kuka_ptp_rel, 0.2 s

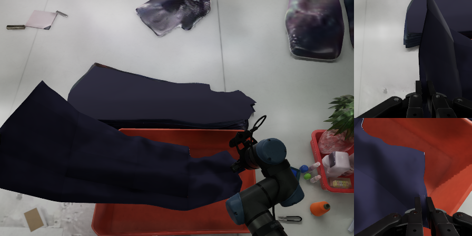R joints -60 -85 -109 -62 90 -7, 502 -172 252, 20 10 -97, 58 -81 4, 9. L joints -31 -83 -60 -111 70 55, 409 554 615, 44 5 -90, 2 -100 -5, 9. Camera 146 52 1277, 47 3 -88, 6 -100 0

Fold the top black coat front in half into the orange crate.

R: PTP_REL {A1 0.38, A2 -0.11, A3 -1.66, A4 1.78, A5 0.03, A6 0.36}
R: GRIP(0.4)
L: PTP_REL {A1 0.29, A2 0.52, A3 -0.48, A4 -0.40, A5 -0.16, A6 0.79}
L: GRIP(0.1)
